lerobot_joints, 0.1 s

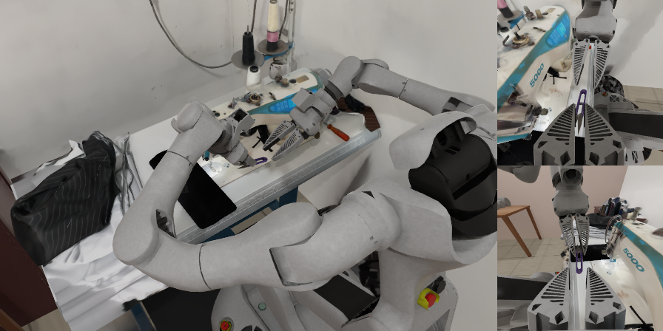R joints -46 -59 -26 -106 31 -25 67, 477 -73 145, 7 82 -57, 100 -9 0, 41. L joints 16 49 53 -121 -25 64 -56, 485 2 146, 11 -54 -83, -99 -12 -5, 20. Camera -185 477 1000, 56 -39 -73, -58 -81 -1
{"right_j1.pos": -46.3, "right_j2.pos": -59.0, "right_j3.pos": -26.1, "right_j4.pos": -105.6, "right_j5.pos": 30.6, "right_j6.pos": -24.7, "right_j7.pos": 67.3, "right_grip.pos": 34, "left_j1.pos": 15.5, "left_j2.pos": 49.0, "left_j3.pos": 53.1, "left_j4.pos": -120.5, "left_j5.pos": -25.2, "left_j6.pos": 64.2, "left_j7.pos": -55.8, "left_grip.pos": 17}

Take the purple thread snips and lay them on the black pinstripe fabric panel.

{"right_j1.pos": -45.1, "right_j2.pos": -58.9, "right_j3.pos": -29.1, "right_j4.pos": -105.6, "right_j5.pos": 31.2, "right_j6.pos": -24.1, "right_j7.pos": 65.3, "right_grip.pos": 34, "left_j1.pos": 15.6, "left_j2.pos": 49.0, "left_j3.pos": 53.1, "left_j4.pos": -120.5, "left_j5.pos": -25.2, "left_j6.pos": 64.1, "left_j7.pos": -55.9, "left_grip.pos": 0}
